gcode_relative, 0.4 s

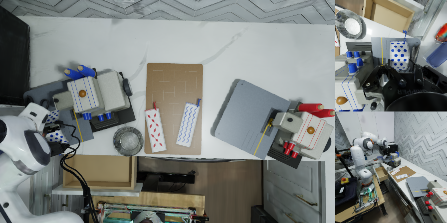R 465 380 183, -3 4 -100, -36 93 4, 65. Camera 536 -60 1147, 3 0 -100, 7 -100 0

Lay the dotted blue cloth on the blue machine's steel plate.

G91 G1 X0.2 Y-0.2 Z0.3 A-0.1 B-0.1 C-0.1 S25.7
